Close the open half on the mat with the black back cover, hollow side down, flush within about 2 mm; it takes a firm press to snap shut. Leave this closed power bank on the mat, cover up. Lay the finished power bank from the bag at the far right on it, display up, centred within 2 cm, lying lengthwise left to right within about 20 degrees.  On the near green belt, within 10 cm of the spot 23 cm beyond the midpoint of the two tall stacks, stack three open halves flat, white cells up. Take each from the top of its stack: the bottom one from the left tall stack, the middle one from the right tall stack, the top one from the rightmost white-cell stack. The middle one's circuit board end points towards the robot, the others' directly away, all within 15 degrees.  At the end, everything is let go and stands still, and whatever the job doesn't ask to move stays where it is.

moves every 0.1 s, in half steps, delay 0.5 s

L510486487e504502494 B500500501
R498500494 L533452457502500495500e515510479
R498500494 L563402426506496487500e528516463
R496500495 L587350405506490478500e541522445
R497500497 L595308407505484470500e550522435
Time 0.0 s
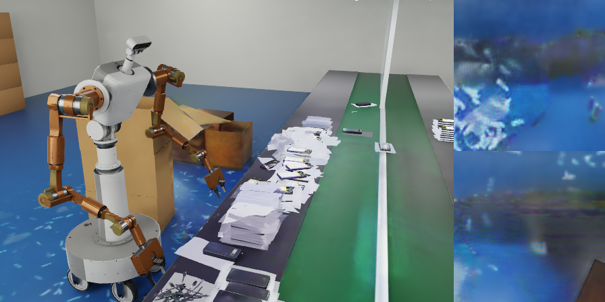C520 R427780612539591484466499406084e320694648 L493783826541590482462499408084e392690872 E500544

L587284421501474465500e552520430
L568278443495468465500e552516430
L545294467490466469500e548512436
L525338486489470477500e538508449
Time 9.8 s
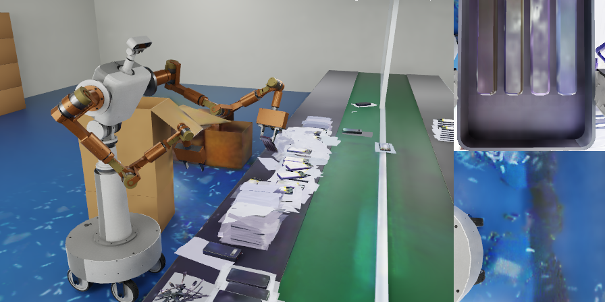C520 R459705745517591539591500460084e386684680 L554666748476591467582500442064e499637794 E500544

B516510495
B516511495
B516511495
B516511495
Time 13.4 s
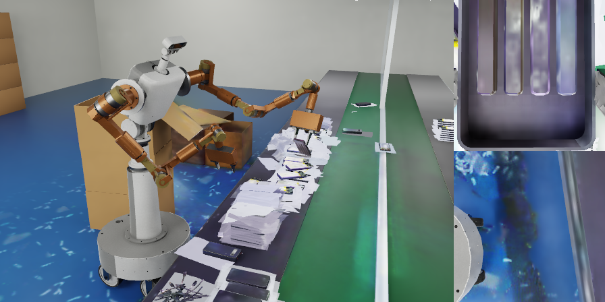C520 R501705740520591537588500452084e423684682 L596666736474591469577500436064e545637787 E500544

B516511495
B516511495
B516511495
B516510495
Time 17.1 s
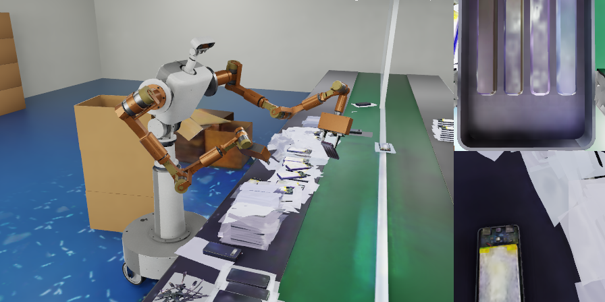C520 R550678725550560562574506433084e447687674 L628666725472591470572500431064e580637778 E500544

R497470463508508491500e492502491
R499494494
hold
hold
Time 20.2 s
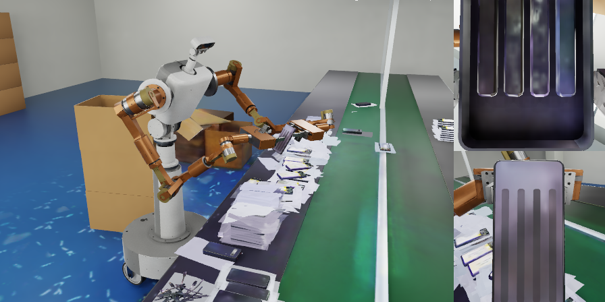C520 R560639687582509556555514417084e441690665 L571638695418491443556515418064e555657771 E500544

hold
hold
R500500500500500500463
R500500500500500500463
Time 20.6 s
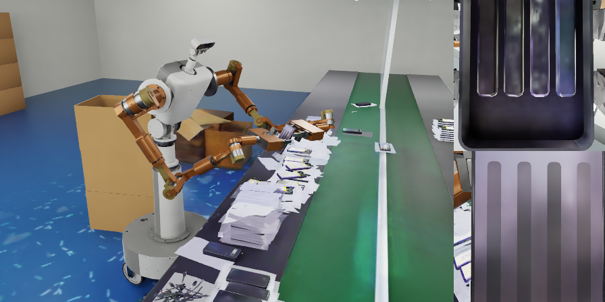C520 R568644695582512556554513417084e444689669 L571638695418491443556515418064e555657771 E500544

R500500500500500500482
R499500498500500500484
R500500500500500500484
R500500500500500500484
hold
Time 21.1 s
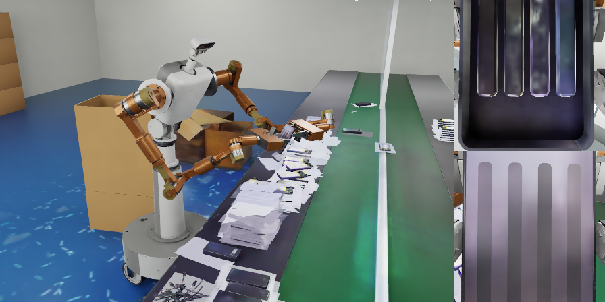C520 R568644694583512555554513417064e444689669 L571637695418491443555515418064e555657771 E500544

hold
hold
hold
L500500500500500500521
L500500500500500500521
L501500502500500500510
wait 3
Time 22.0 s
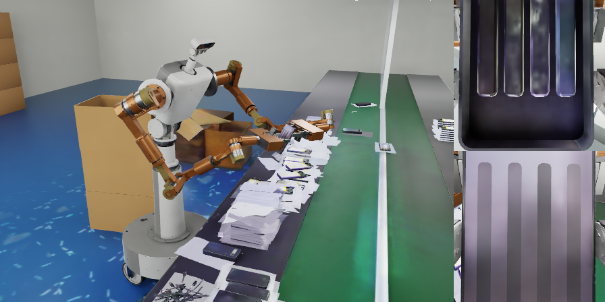C520 R568644694583512555554513417064e444689669 L571637695418491443555515418074e555657771 E500544

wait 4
R492486493
R482472485
R471458477
R465450471e507500452
R480468481e505500460
R494492494
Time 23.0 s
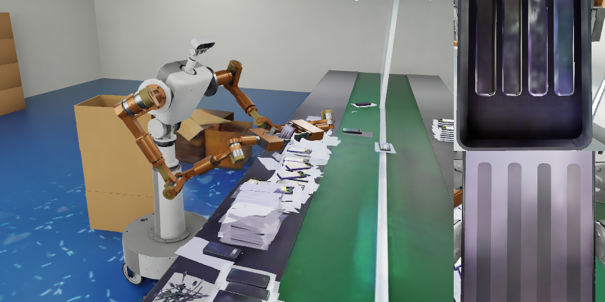C520 R567643694582512556554513417064e444689668 L571637695418491443555515418084e555657771 E500544

hold
hold
hold
hold
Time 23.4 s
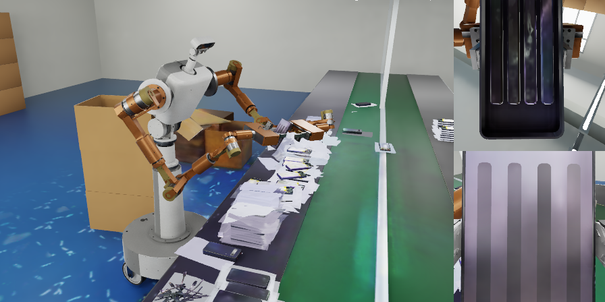C520 R562634688583511555554513417064e445689663 L571637694418491443555515418084e555657771 E500544

L500504500501500497500e501500502
L502514503505498488500e506502506
L508530509510498478500e511504512
L512546516516498468500e518506520
L517558522522496458500e521508525
L522568531527496450500e524510530
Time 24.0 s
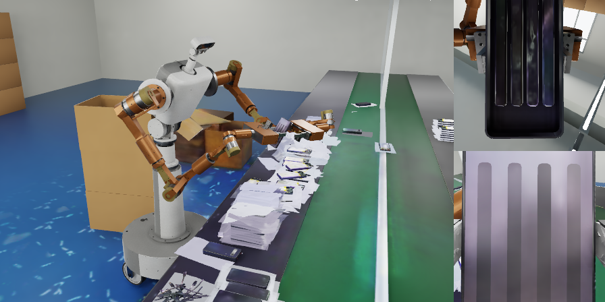C520 R562635689583511555554513417064e446689662 L571637694418491443556514418084e556657771 E500544

L529576539528498445500e527508535
L536580546532502440500e529508539
L542578554535502436500e530506540
L546574561536504433500e528508541
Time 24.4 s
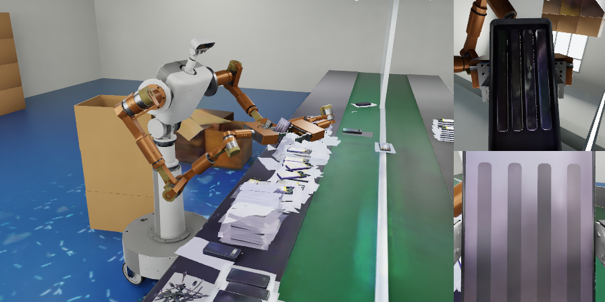C520 R562635689583511555554513417064e446689662 L573646697420516442560510421084e559658775 E500544

L547570565536508433500e528508544
L546562568536512433500e526508545
L544554569536514433500e523508544
L539546568535514436500e519508542
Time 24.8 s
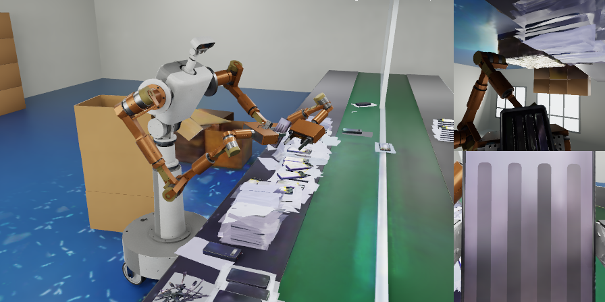C520 R562635689583511555554513417064e446689662 L580662706438561451562501422084e565659782 E500544

L531538563533516442500e518508540
L526530557530518448500e516506537
L520524551528520452500e513506534
L512520546525518458500e511506531
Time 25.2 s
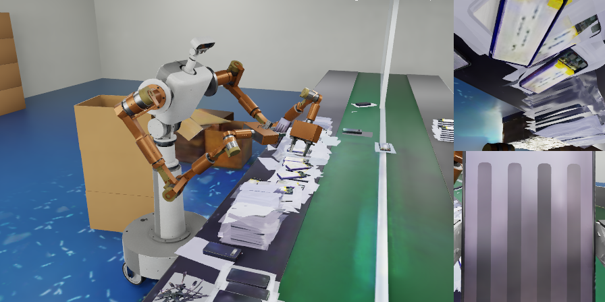C520 R562635689583511555554513417064e446689662 L590676720474594476554493416084e570661790 E500544

L507518537521516467500e508504526
L505514529517514474500e507504521
L500510521512510481500e506502515
L500506512507506489500e503502510
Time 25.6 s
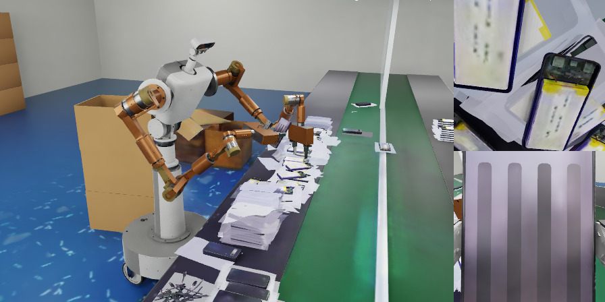C520 R562635688583511555554513417064e446689662 L595682732512599498540493408084e573662798 E500544

L500502504e500500504
hold
hold
hold
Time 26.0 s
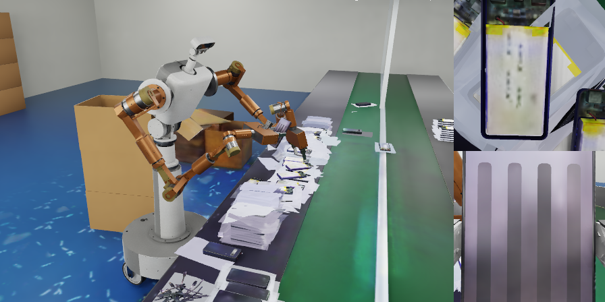C520 R562635688583511555554513417064e445689662 L596685738532594508529498404084e575662802 E500544

hold
R501522522496496505490e500500504
R500584581481484520490e506498515
R489658645463470540490e514494529
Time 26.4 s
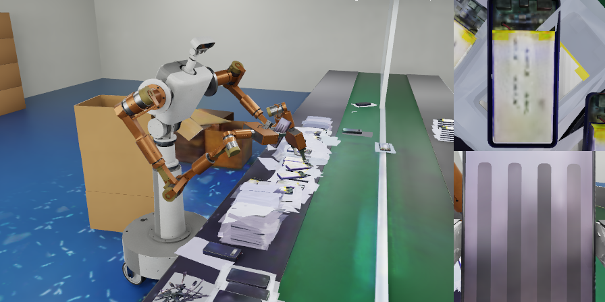C520 R562635688583511555554513417064e446689663 L596685739534594509528499404084e575662803 E500544

R460712680447462551490e517492538
R425734675434458554490e518492543
R398730635428458551490e517490541
R392696585431462544490e516490537
R408646541441472534490e514492529
R444582516463484519490e508494518
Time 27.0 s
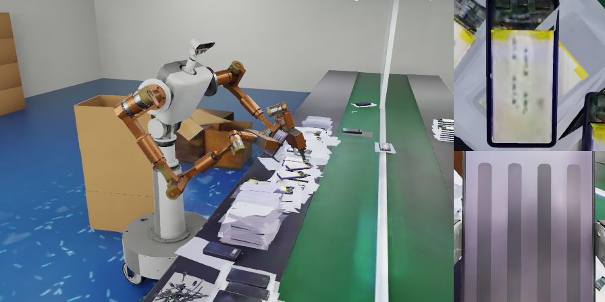C520 R558665715564546562566508425064e447688667 L596685738534594509528499404084e575662802 E500544

R480530505485494506490e501498506
R497504502
hold
hold
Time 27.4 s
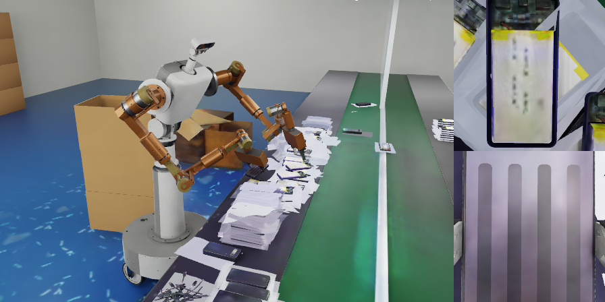C520 R537708735527588540583500444064e450686674 L596685739534594509528499404084e575662802 E500544

hold
R500508500
R503516501
R503520501
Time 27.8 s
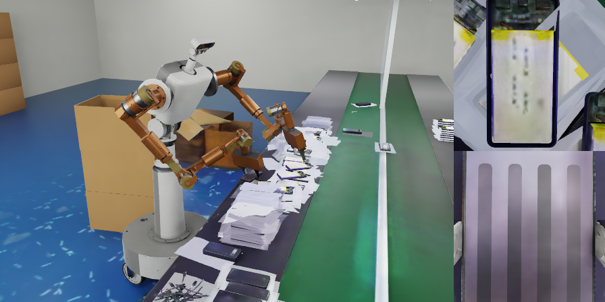C520 R534711736524591535584499446064e451685676 L596685739534594509528499404084e575662802 E500544

R500512500
R501510502
R501516502
R501520502
R501512502
R500508500
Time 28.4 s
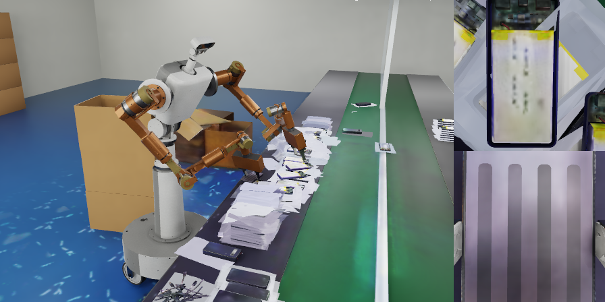C520 R535714736524591535584499446064e450686676 L596685739534594509528499404084e575662802 E500544

R500510500
R500510500
R500510500
R500508500
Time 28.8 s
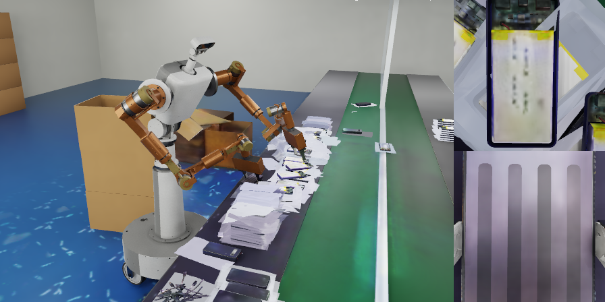C520 R535717736524591535584499446064e449686675 L596685739534594509528499404084e575662802 E500544

R500508500
R500506500
R500504500
R500506500
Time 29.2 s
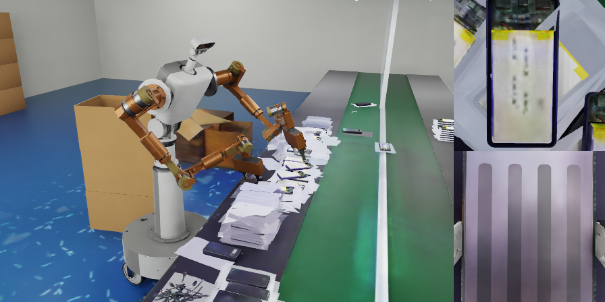C520 R535719736524591535584499446064e449687675 L596685739534594509528499404084e575662802 E500544

R500506500
R500506500
R500504500
R500504500
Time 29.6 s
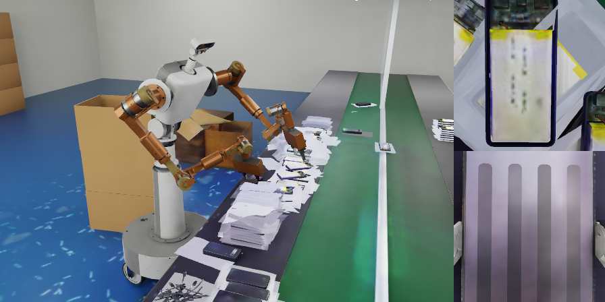C520 R535719736524590535584499446064e448687675 L596685738534594509528499404084e575662802 E500544

R500506500
R502506499
R500506500
R500500500
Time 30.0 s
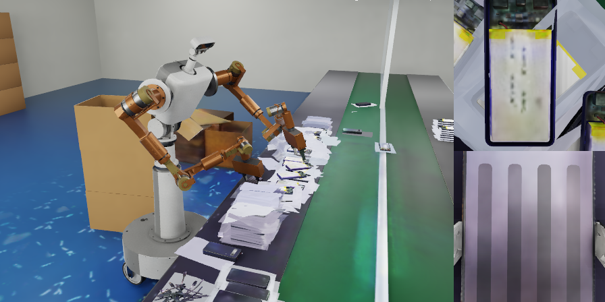C520 R535720736524591535584499446064e448687675 L596685738534594509528499404084e575662802 E500544

R500500500
R498502501
R499500498
R499498498
hold
R500496500
R500492500
R498486501
R498484501
R501490502
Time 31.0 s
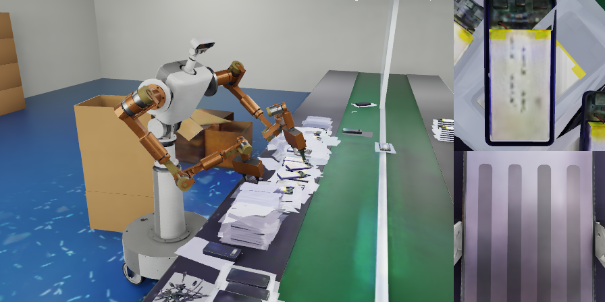C520 R535720736524590535584499446064e448687675 L596685738534594509528499404084e575662802 E500544

hold
hold
hold
R501506502
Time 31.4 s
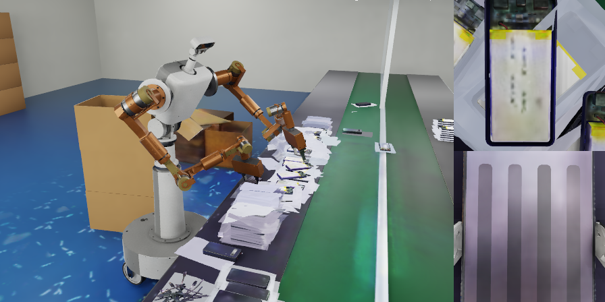C520 R534719735523591534584499446064e448687675 L596685738534594509528499404084e575662802 E500544

R502514503
R501510502502500499522
R501502502502500499521
R500500500500500500510
hold
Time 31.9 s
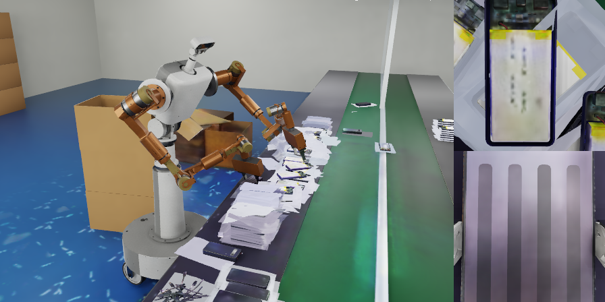C520 R534719735523591534584499446064e448687675 L596685738534594509528499404084e575662802 E500544

hold
hold
R499492503
R501482502
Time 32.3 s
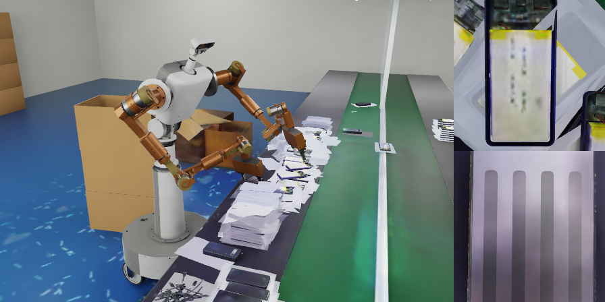C520 R535719736524591535584499446084e448687675 L596685738534594509528499404084e575662802 E500544

R498466497
R498456492
R491450477500518500500
R485448462500534500500
R482448457500536500500
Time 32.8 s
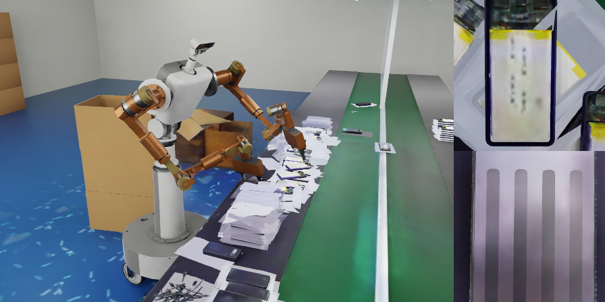C520 R535718736524591535584499446084e449687675 L596685738534594509528499404084e575662802 E500544

R482448457502538499500
R489472476502522499500
R497494495e501500495
Re507500492
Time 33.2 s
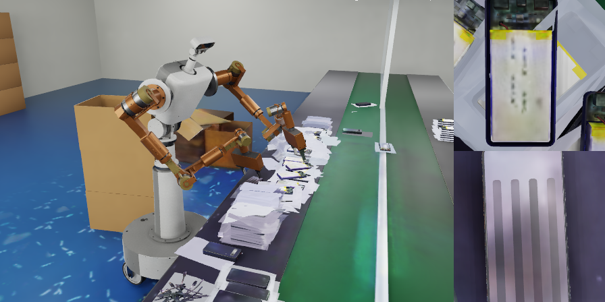C520 R533707731528591531576499435084e449686676 L596685738534594509528499404084e575662802 E500544

hold
hold
hold
R485504481506504506500e492506491
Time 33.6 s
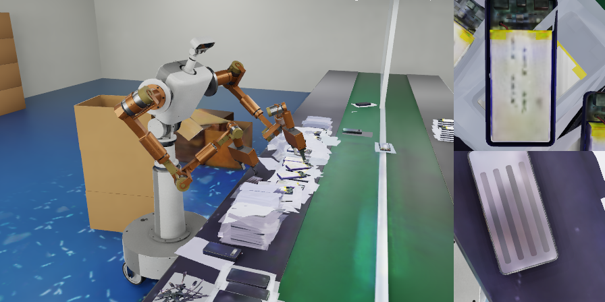C520 R531700726533590527565499424084e447687677 L596685738534594509528499404084e575662802 E500544

R445508428519518521500e462520466
R397508365531534533500e426534439
R358504325533542537500e395540422
R338498321528542533500e384534417
R349494349518534527500e393522425
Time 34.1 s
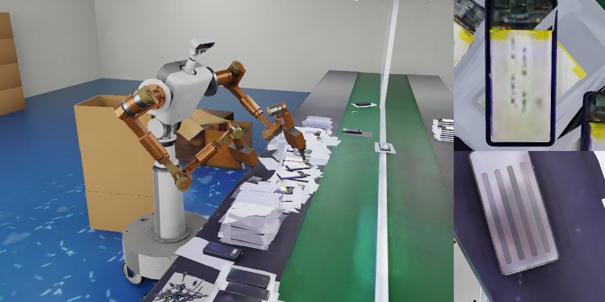C520 R530700725532590529564501424084e444688674 L596685738534594509528499404084e575662802 E500544

R397496404507518517500e430510450
R459498464501506506500e470504480
R492502493
hold
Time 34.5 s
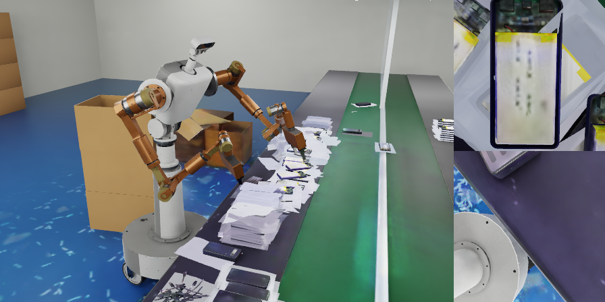C520 R503700693520588542537533413084e431693663 L596685739534594509529499404084e575662803 E500544

hold
hold
R504512463497510499500e484502484
R512540361488538500500e447500440
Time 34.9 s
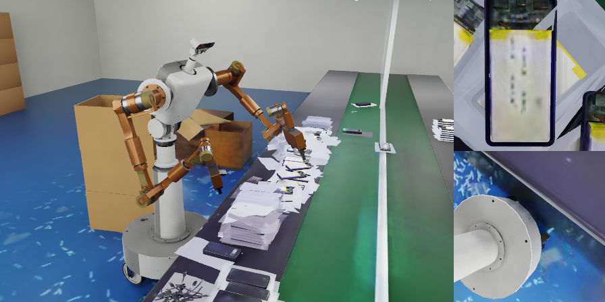C520 R490700680517589543526538411084e418696654 L596685738534594509528499404084e575662802 E500544

R506560234476568498500e405492391
R478550137461582492500e376474361
R474522269473548497500e421480414
R453494271470542496500e426468418
R439468221460548491500e410454404
R439460270464540493500e427458422
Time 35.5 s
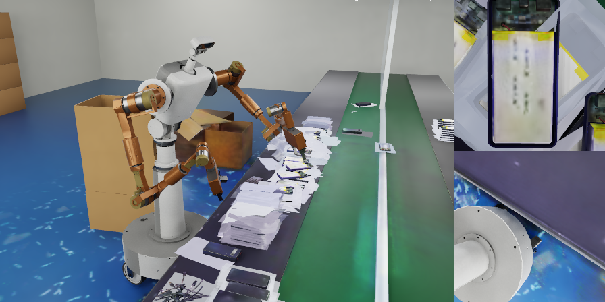C520 R493706653528591530503530405084e411695644 L596685739534594509529499404084e575662803 E500544

R472480415485514497500e469482469
R494498485
hold
hold
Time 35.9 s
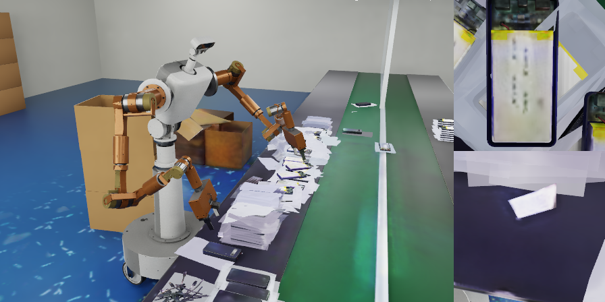C520 R484706592538592491465506407084e394690626 L596685739534593509528499404084e575662802 E500544

hold
L502512503
L503524505
L504530507
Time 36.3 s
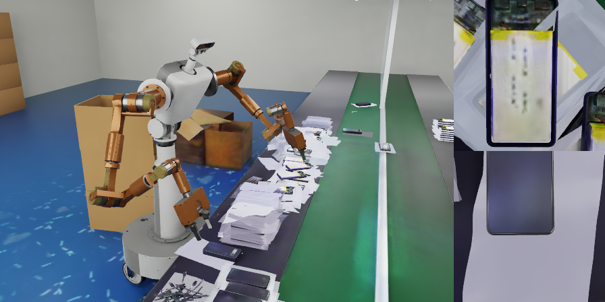C520 R479704581538591482458500409084e387686618 L596685738534593509528499404084e575663803 E500544

L502518503
L502518503
L503524505
L502530508
L500518504
